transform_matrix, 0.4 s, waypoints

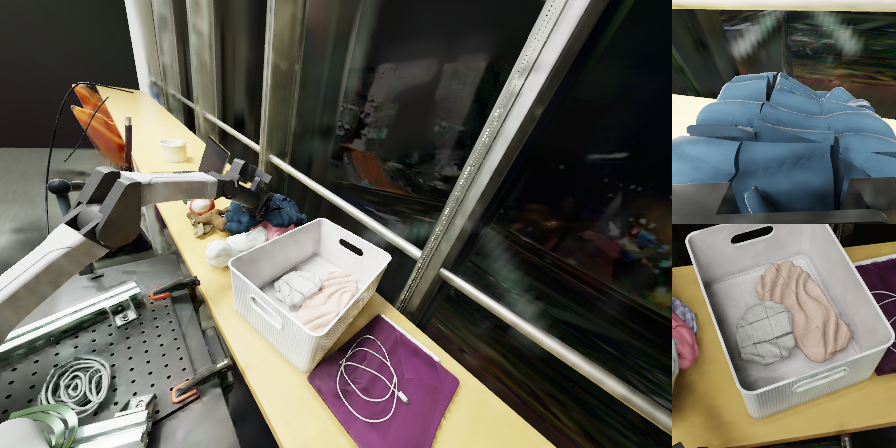R 596 330 107, 78 33 -54, 35 -93 -6, 24. Camera 300 -398 566, 59 65 -49, 80 -56 21
matrix: 0.522 0.351 0.777 0.596 0.141 -0.934 0.327 0.330 0.841 -0.061 -0.538 0.107; gripper: 0.024

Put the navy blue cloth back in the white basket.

matrix: 0.446 0.357 0.821 0.590 0.108 -0.932 0.347 0.327 0.889 -0.066 -0.454 0.183; gripper: 0.000
